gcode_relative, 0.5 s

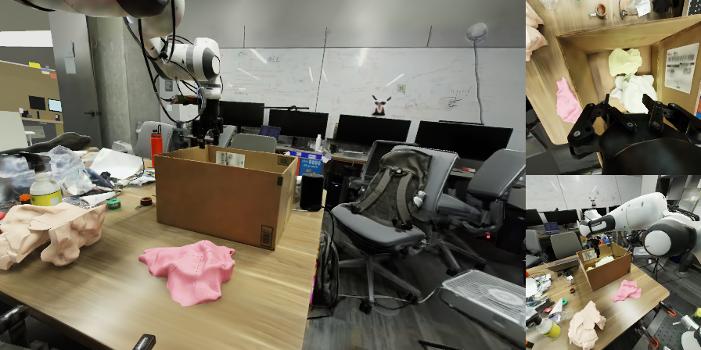R 789 74 298, 10 1 -100, 96 -27 9, 72. Camera 17 -266 412, 96 16 -25, 18 -98 8

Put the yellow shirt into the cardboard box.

G91 G1 X-17.7 Y-5.0 Z51.1 A-0.1 B1.5 C0.1 S83.4
